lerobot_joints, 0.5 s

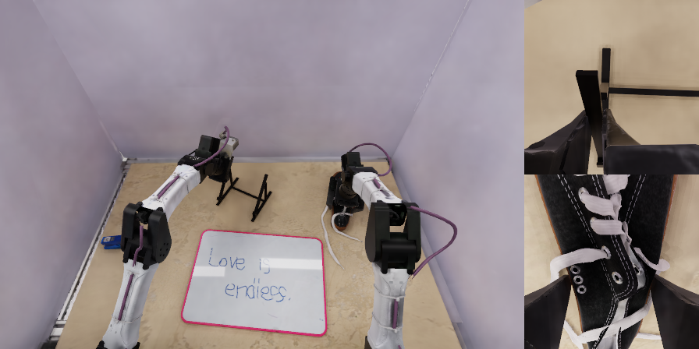R joints -1 132 105 -41 5 11, 499 -320 28, 35 -9 -93, -23 -97 1, 71. L joints -18 145 133 -33 5 5, 602 105 84, 62 -29 -73, -42 -91 0, 12. Camera -60 -42 876, 65 1 -76, 1 -100 -1
{"right_j1.pos": -0.9, "right_j2.pos": 132.2, "right_j3.pos": 105.3, "right_j4.pos": -41.3, "right_j5.pos": 5.1, "right_j6.pos": 10.8, "right_grip.pos": 80, "left_j1.pos": -17.7, "left_j2.pos": 145.4, "left_j3.pos": 132.7, "left_j4.pos": -33.3, "left_j5.pos": 5.1, "left_j6.pos": 5.3, "left_grip.pos": 13}

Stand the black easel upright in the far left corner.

{"right_j1.pos": 0.4, "right_j2.pos": 126.2, "right_j3.pos": 105.5, "right_j4.pos": -47.7, "right_j5.pos": 2.8, "right_j6.pos": 5.5, "right_grip.pos": 33, "left_j1.pos": -17.2, "left_j2.pos": 144.8, "left_j3.pos": 134.0, "left_j4.pos": -35.2, "left_j5.pos": 5.7, "left_j6.pos": 6.0, "left_grip.pos": 0}
